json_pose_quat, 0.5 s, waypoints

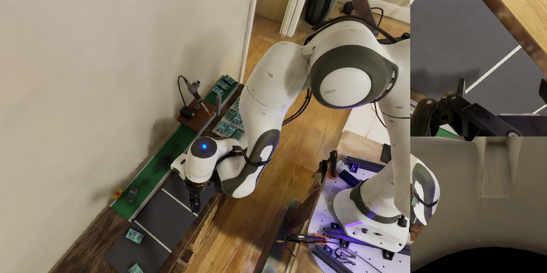R 495 232 91, 6 17 -98, -65 75 9, 88. Camera 311 430 993, 27 -43 -86, -85 -53 0
{"arm": {"position": [0.495, 0.232, 0.091], "rotation": [0.060, -0.346, 0.934, 0.069], "gripper": 0.088}}

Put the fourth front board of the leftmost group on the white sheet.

{"arm": {"position": [0.510, 0.310, 0.079], "rotation": [0.060, -0.422, 0.901, 0.079]}}
